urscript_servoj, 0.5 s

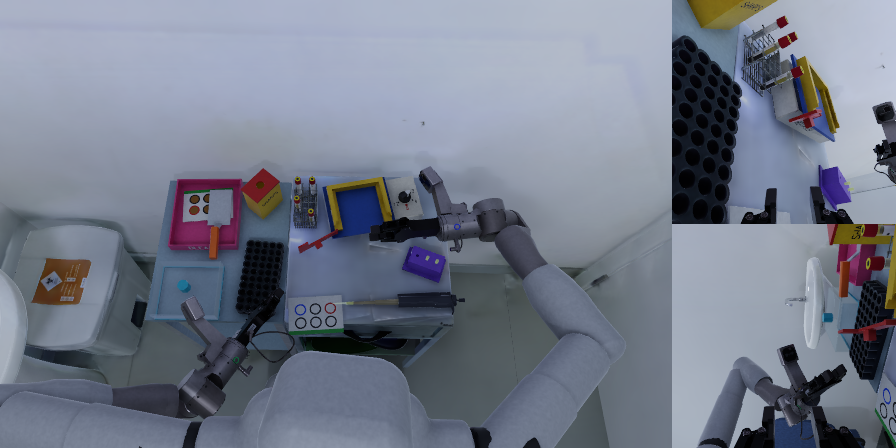R joints 64 48 -84 -67 114 65 56, 429 -80 180, -13 99 0, 0 0 -100, 29. L joints -52 79 123 -136 -114 -51 -8, 312 140 86, 84 -49 -23, -4 -47 88, 26. Camera 30 -1 1134, 40 1 -92, 2 -100 0
servoj([1.1157, 0.8359, -1.4586, -1.1655, 1.9828, 1.1301, 0.9721]) # right
rq_move(150) # right
servoj([-0.9096, 1.3710, 2.1430, -2.3796, -1.9829, -0.8816, -0.1379]) # left
rq_move(160) # left

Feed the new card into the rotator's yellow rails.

servoj([1.1855, 0.8404, -1.5795, -1.1674, 2.0225, 1.0893, 1.0070]) # right
rq_move(154) # right
servoj([-0.6273, 1.2471, 2.1339, -2.3083, -2.0826, -1.0772, -0.4590]) # left
rq_move(162) # left
